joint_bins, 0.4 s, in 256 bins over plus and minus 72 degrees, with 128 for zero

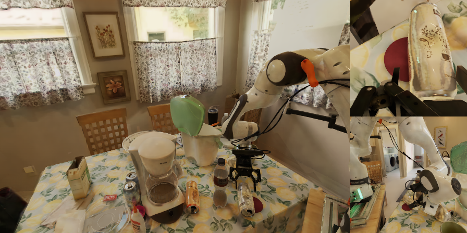R joints -29 42 -2 -116 25 110 13, 360 -113 36, -38 67 -64, 88 48 -2, 79. Camera 156 550 687, 64 -67 -37, -74 -67 -7

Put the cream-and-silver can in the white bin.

129 127 127 127 128 129 127 175
